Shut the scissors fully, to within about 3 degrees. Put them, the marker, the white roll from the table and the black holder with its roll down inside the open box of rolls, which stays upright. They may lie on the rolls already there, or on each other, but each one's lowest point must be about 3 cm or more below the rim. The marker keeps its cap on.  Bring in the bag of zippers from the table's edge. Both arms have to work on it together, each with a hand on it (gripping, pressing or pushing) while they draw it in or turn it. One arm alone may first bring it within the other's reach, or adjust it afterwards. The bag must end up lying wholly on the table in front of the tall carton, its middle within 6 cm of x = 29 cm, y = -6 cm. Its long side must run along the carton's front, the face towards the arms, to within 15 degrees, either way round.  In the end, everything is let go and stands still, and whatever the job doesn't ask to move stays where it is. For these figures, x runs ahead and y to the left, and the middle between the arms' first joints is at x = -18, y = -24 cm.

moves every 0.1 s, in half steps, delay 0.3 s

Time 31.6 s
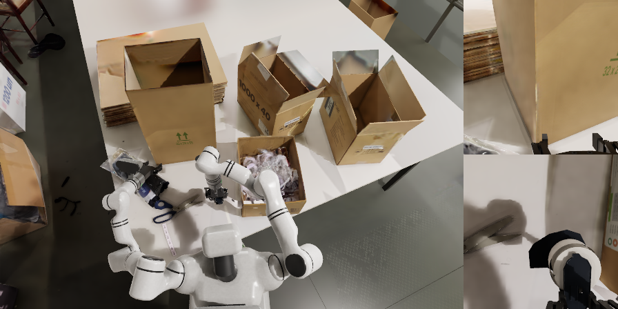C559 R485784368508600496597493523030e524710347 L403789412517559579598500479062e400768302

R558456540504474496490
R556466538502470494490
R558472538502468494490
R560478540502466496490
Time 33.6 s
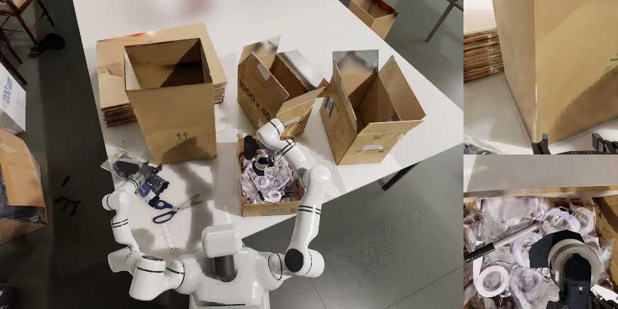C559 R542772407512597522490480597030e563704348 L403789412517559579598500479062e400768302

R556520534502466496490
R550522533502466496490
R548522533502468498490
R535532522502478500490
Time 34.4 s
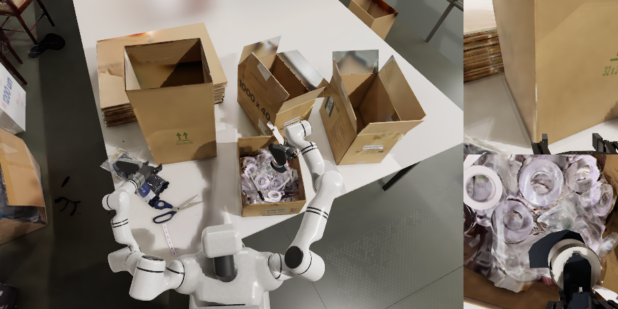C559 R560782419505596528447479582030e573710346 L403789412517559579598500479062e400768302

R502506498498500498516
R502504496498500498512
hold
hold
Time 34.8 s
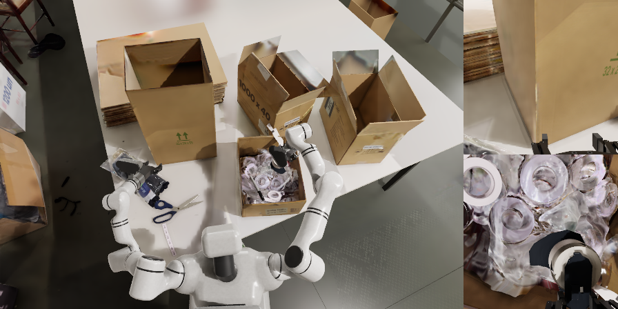C559 R560784420505596529446479581042e574711346 L403789412517559579598500479062e400768302

hold
hold
R486464499
R472426498
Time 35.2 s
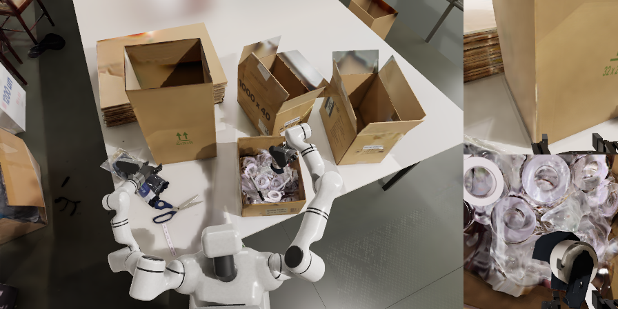C559 R560784419506596528446479581044e573710347 L403789412517559579598500479062e400768302

R470438502
R480474503
R488492499
R486494499
R486494499
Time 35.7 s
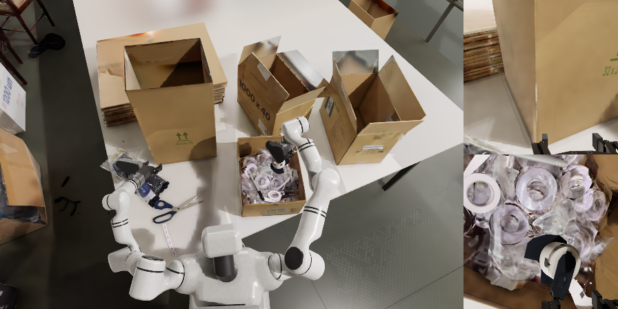C559 R556774419506596528446479581044e569706347 L403789412517559579598500479062e400768302

R486494497
R492496499
hold
hold
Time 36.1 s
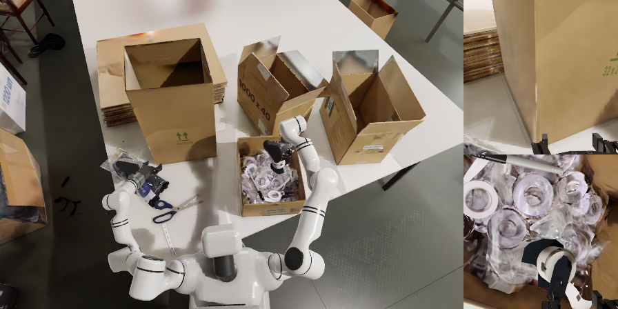C559 R553773419506596528446479582044e568706348 L403789412517559579598500479062e400768302

hold
L507506488494484494500
L513512479491470489500
L524516473491468489500
L524516471489466489500
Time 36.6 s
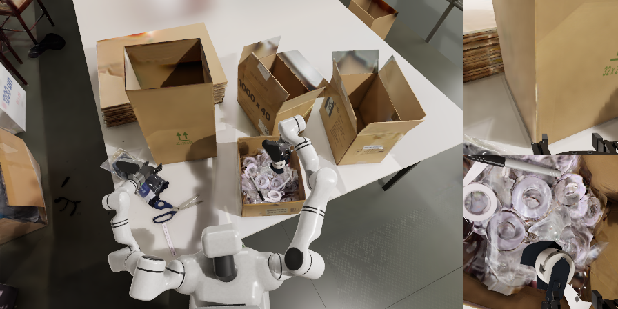C559 R553773419506596528446479582044e567705348 L402789411513560579599497485062e402769302

L526514474489466487500
L528510476491468487500
L528512476489468489500
L528512476489466489500e517496521
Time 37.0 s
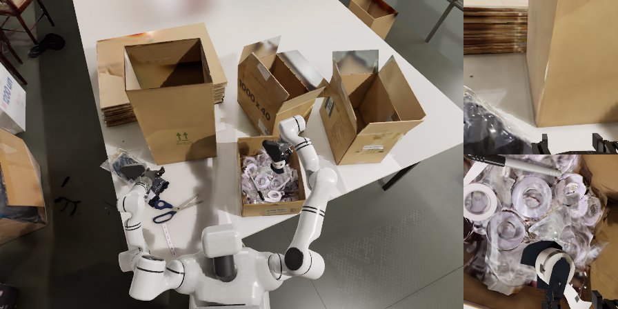C559 R553773419506596528446479582044e567705348 L406792406498566575599488512062e410772303

L530510476491466487500e507492522
L516508475489468491500
L516508475489466489500
L527510478489466487500
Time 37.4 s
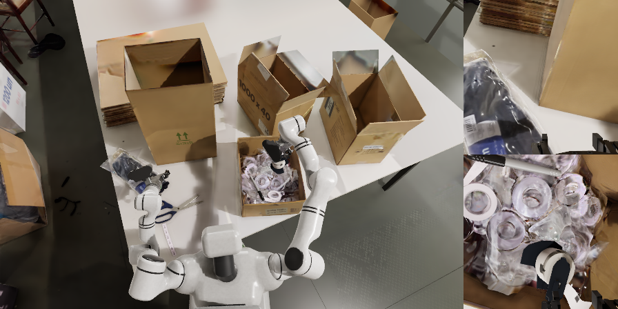C559 R553773419506596528446479582044e567705348 L411796400486572568590481539062e416773308

L524512475489468489500
L514508477489468491500
L514510475489466489500
L518508475489466489500
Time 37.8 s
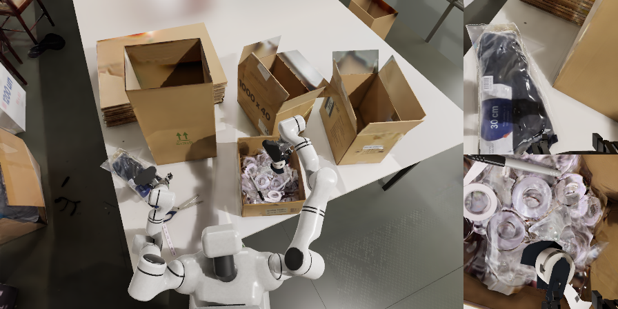C559 R553773419506596528446479582044e567705348 L415798394477579556575477563062e418770314

L520510475489466489500e514474537
L520510477489468491500
L518510475489466491500
L522512473489466487500
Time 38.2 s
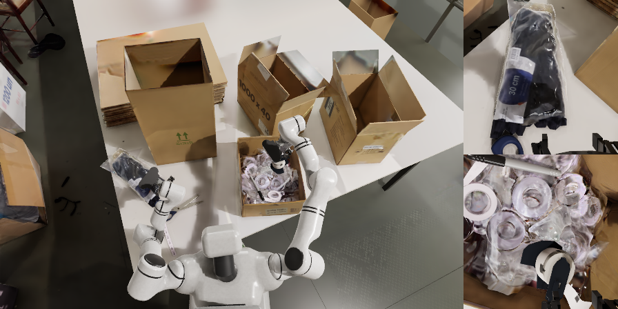C559 R553773419506596528446479582044e567705348 L418801389471586543553477582062e420765321

L524512473487466487500e514476527
L522512473487466487500e510474525
L518508475489468489500
L518510473489466489500
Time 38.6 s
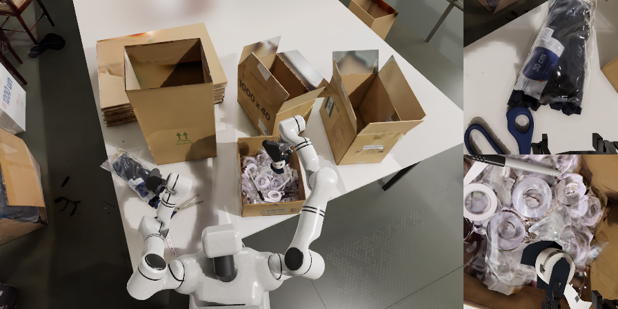C559 R553773419506596528446479582044e567705348 L422804383470592527527481594062e425761327

L524512473489466487500
L522512475489466487500
L505504486492480495500
L507504488494484496500
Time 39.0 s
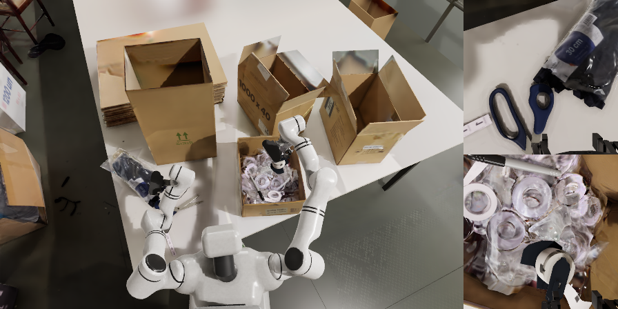C559 R553773419506596528446479582044e567705348 L426807377474596512500488599062e427757331

L511506487494480494500e487484509
L511504485492482493500e485482509
L505500492496488496500
L504502494496488496500
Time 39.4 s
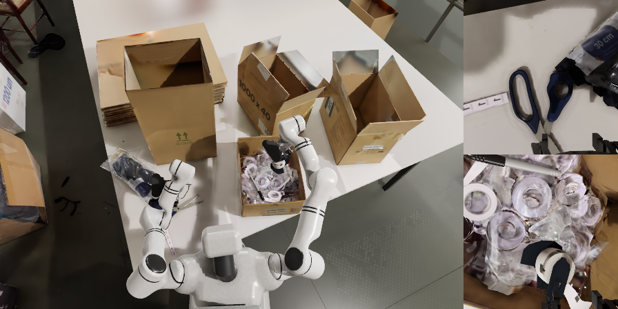C559 R553773419506596528446479582044e567705348 L428809373478597503483494598062e426754333

L509504491496486494500
L509504491496484494500e490490503
L509506489494486496500e486488505
L500502496498494498500
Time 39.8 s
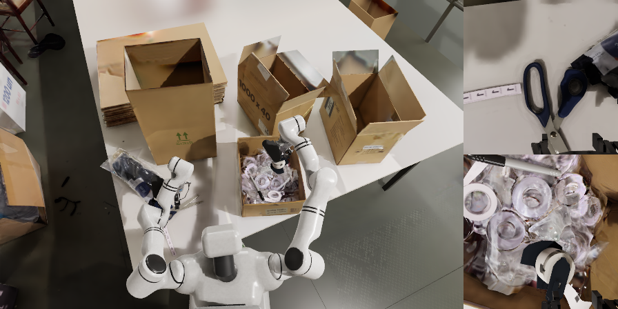C559 R553773419506596528446479582044e567705348 L429809372481598498473497596062e424752334

hold
hold
hold
hold
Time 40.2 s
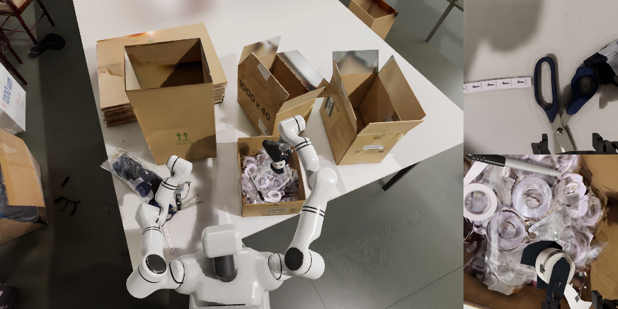C559 R553773419506596528446479582044e567705348 L431810370484599495468500595062e423751334

L494530498
L486558495
L485572489
L489554491
L494538494e487506491
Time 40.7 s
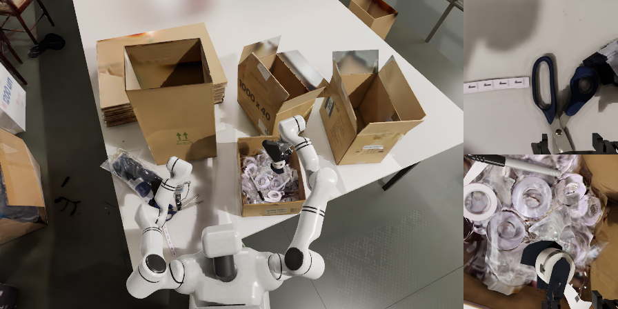C559 R553773419506596528446479582044e567705348 L429815370484599495468499595062e422753333

L490522495e482500495
L480512495
L482504495
L490502497
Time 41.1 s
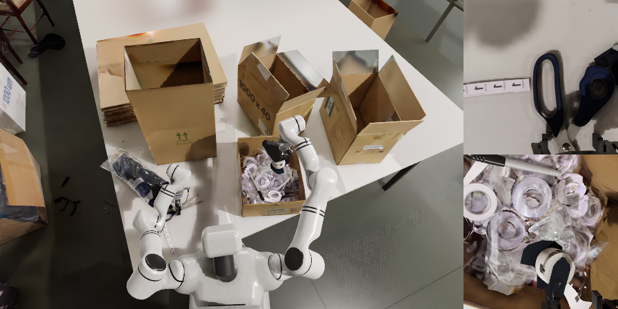C559 R553773419506596528446479582044e567705348 L427824369484599495468500595062e419757329

L496500500498500500460
L498500500498500500460
L500500502500500500466
L502498502502500500479
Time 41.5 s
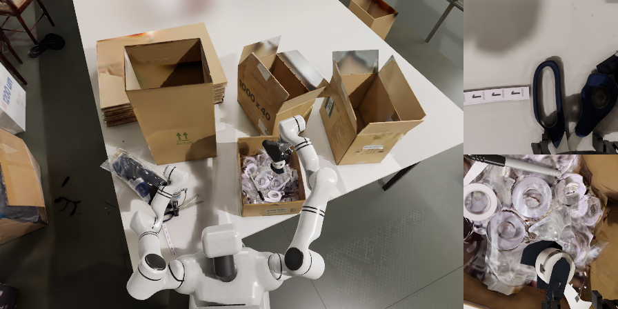C559 R553773419506596528446479582044e567705348 L425825368484598494467500594050e417757328

L502498502502500500479
L500500500500500500479
L526472502500512500490
L556442504500524500490
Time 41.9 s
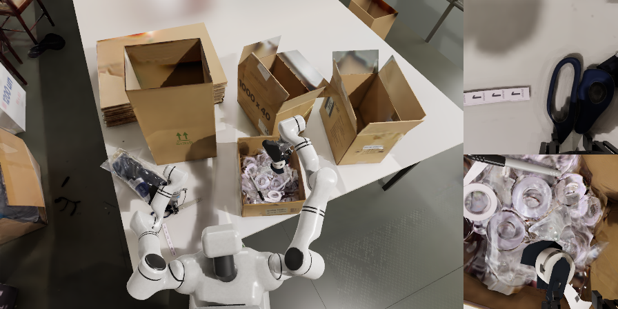C559 R553773419506596528446479582044e567705348 L425824368484599495467500595037e418757329

L557456510500522500490e516470527
L538484506500516500490e505478516
L520496505502510500490
L516498505502508500490
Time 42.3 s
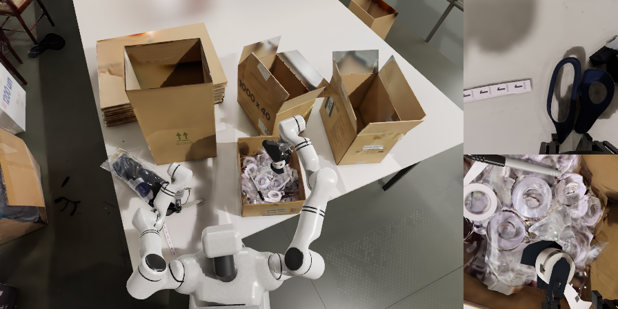C559 R553773419506596528446479582044e567705348 L433818368483598495478501598037e420755331

L518500503502506500490
L518500503500506500490
L518500503500508500490e495484510
L518498503500508500490e493482510
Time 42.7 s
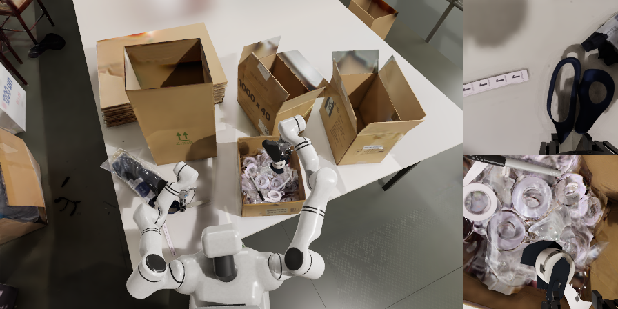C559 R553773419506596528446479582044e567705348 L436817369483598497483500599037e421752333

L508496507
L502496504
hold
hold
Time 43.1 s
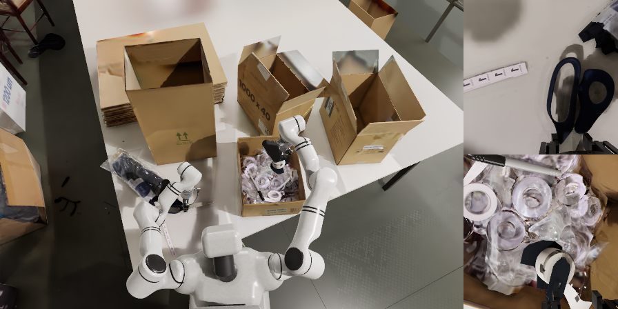C559 R553773419506596528446479582044e567705348 L439818369483598497488501599037e421751334

hold
L530500504502512500490
L560502506502526500490
L580506507502532498490
L580508507500530500490
L568506504500528500490e537482514
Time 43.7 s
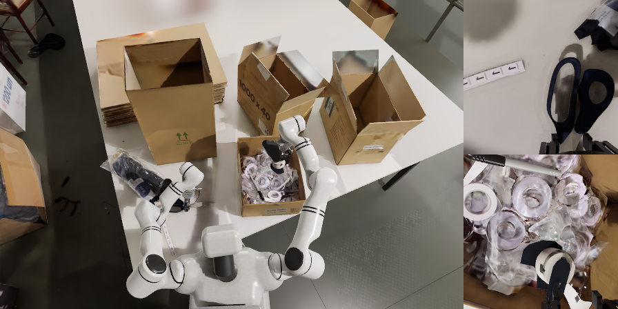C559 R553773419506596528446479582044e567705348 L444818370482598499496500600037e424750335

L544520503500518500490e518490507
L522532503502508500490
L510526503
L506516498
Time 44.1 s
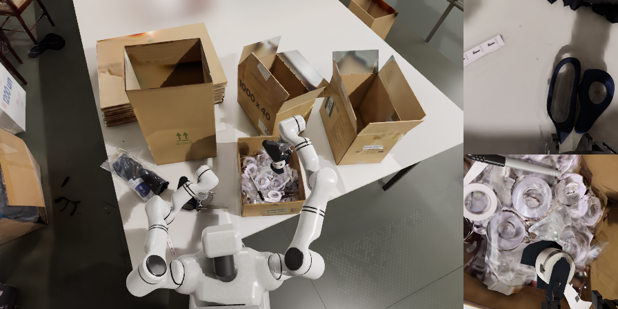C559 R553773419506596528446479582044e567705348 L457820371483598502514500599037e431749337

L498508500498500500516
L500504498498500500516
L500502498500500498512
hold
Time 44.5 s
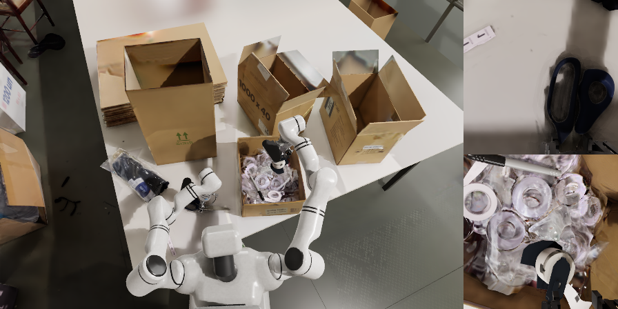C559 R553773419506596528446479582044e567705348 L458824371482598503516500599039e432749336

hold
hold
hold
L494458504502504502500
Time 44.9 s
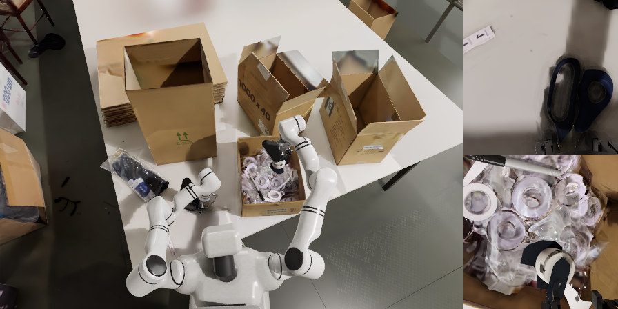C559 R553773419506596528446479582044e567705348 L458824371483598503516500599051e432749337

L486416507502508504500
L465398520507520509495
L448402525511530511495e455438519
L463442518508518507500e465456512
L483478513506504504500
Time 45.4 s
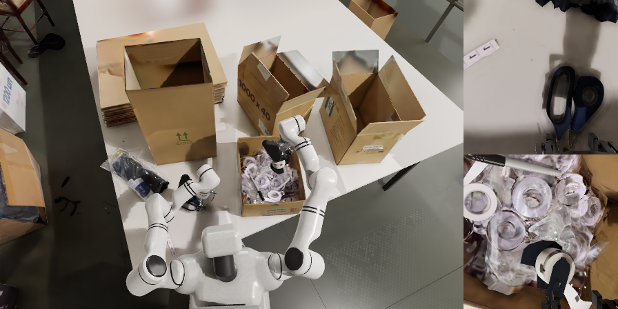C559 R553773419506596528446479582044e567705348 L455811372481598506523499597050e430744339

L498498502
hold
hold
hold
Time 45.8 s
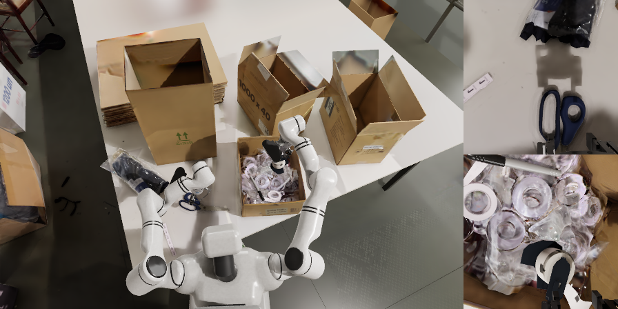C559 R553773419506596528446479582044e567705348 L450804374478597511530496595047e425738340

R473500484498504504500 L473500514504506504495
R448500471496510506500 L446500529505512508495
R434500464496510506500 L430502536507510510500
R434500464496508506500 L430502534509508511494
R434500462494508506500 L432502534509508511495e450482491
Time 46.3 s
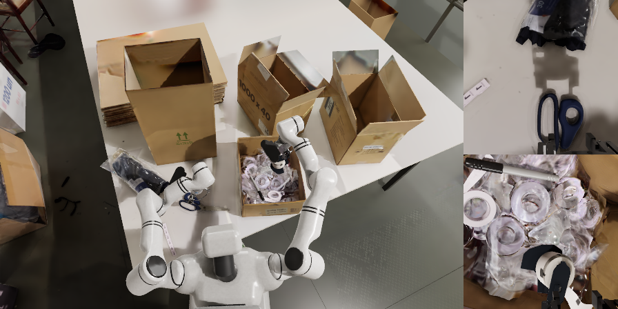C559 R548773416505596527450479584044e567705348 L445804377476596514536496593043e423738340

R434500464494510506500 L432502534507510510500e450480491
R432498464496510506505 L430498536507510510495
R432500462496510506506 L430500534509510511495
R434500462494508506500 L432502532509510511500
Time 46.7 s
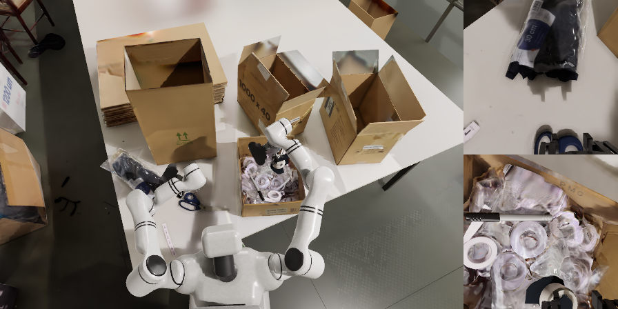C559 R535773409503597523459481589044e563705349 L432804384470593521544494590038e414736338

R434500462494508506500 L430504532507510510495
R432500464496510506500 L430502532507508510495
R432500464496508506500 L430502532507508509500
R434504462494508506500 L430502532507510509495
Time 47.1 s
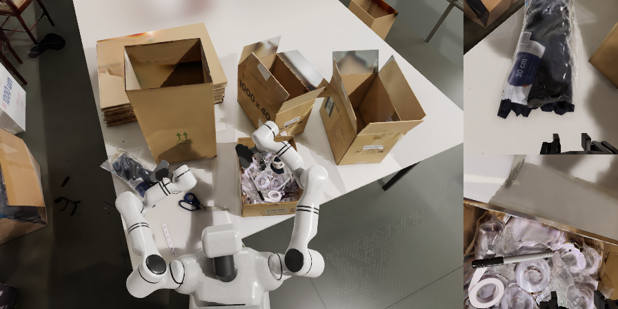C559 R522773401501598519468482593049e558705350 L419804391465589530552492585032e406735335

R434510462494510506500e466518506 L428502531509510511495
R434512462493510508500e466520506 L430502532509510511500
R440524462494510506505 L430504530507510510495
R444532464494512506505 L428502529507508510495
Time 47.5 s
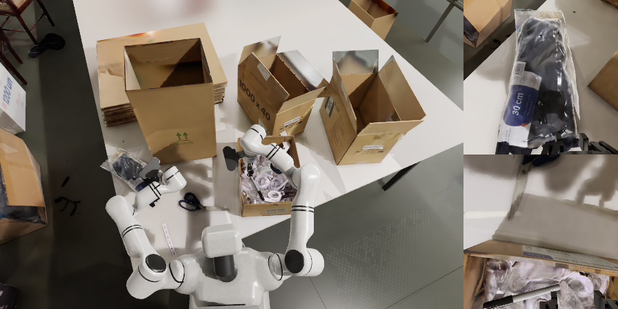C559 R509773394498599516477484596049e552706351 L405805398461584538559491580025e399735331

R442534468494510506500 L428502529507508510500
R446542470496510506500 L428502531507510510495e476514470
R450548473496510506500 L428504529507510510495e476516470
R454552471494510506500 L430508526507508510500
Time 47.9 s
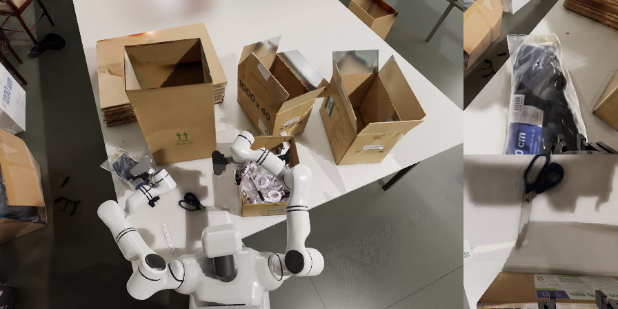C559 R497779387495599511486488598054e546710352 L392805405458579546566492574020e393735326

R454552473494512506500 L432506528507510510495
R454554473496510506500 L428502529509510511495
R454554473495510508500 L426502527507510510500
R454554471493510508506 L428504527507510510500
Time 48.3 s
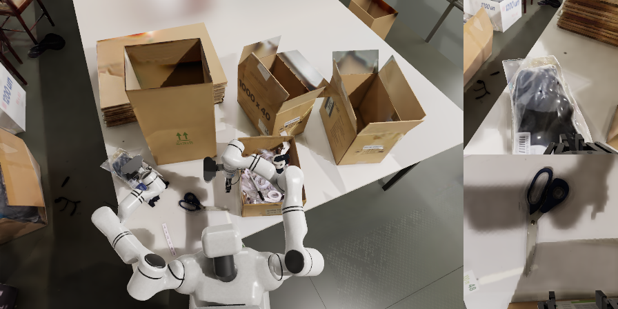C559 R487789382492599508496491600054e542716352 L379805412457572554573493568014e389737321

R456554473494510506506 L428502529509508511500
R456554473494512506500 L430504528507510510500
R463544478496510504500 L430504528507510510495
R473532482496506504500 L430504530507510510495
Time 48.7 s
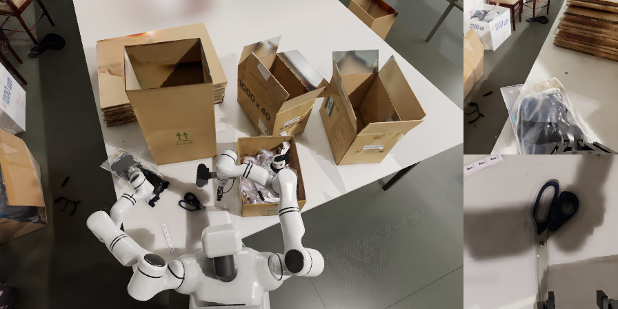C559 R478799377487599506504495600059e538723351 L365805419456565562579495561011e386737317

R477526486498506504500e488528493 L432506528507510510500
R473532484498508504500e485532491 L444506522505508508496
R469540478496508504500 L457504519506506506500
R479526485496504504500 L479500515
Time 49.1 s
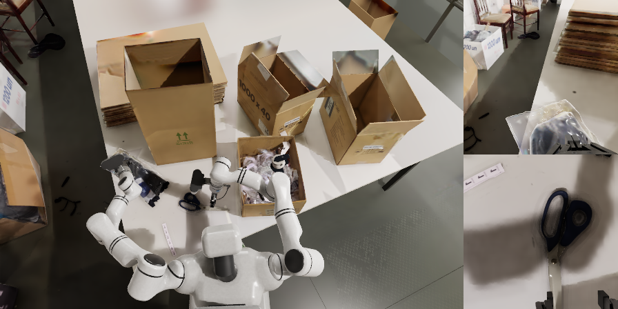C559 R472806374485599505511497599059e534728350 L352805425456558569584499554002e386739317

R490512493 L495518508
R494506498 L502530504
R494504498 L504536502
R496504500500502500500 L502528502
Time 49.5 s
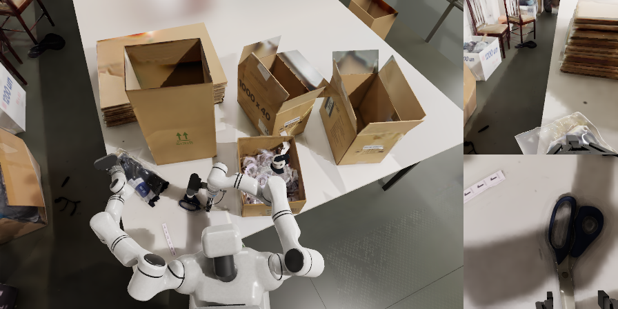C559 R468812371483599503514500599059e532732349 L345807428456555571585500552000e388741318

R496502500 L504522502
R496502500 L502518502
R496502500 L502516502
R498502500 L504516502
